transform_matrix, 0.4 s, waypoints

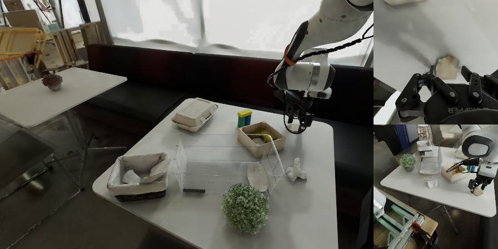R 405 -407 11, 0 0 -100, 77 -64 0, 72. Camera 272 471 573, 55 -62 -56, -77 -63 -7
matrix: 0.641 0.768 0.000 0.405 0.768 -0.641 0.000 -0.407 0.000 0.000 -1.000 0.011; gripper: 0.072

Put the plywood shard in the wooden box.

matrix: 0.641 0.768 -0.002 0.403 0.768 -0.641 0.002 -0.406 0.001 -0.002 -1.000 0.012; gripper: 0.069
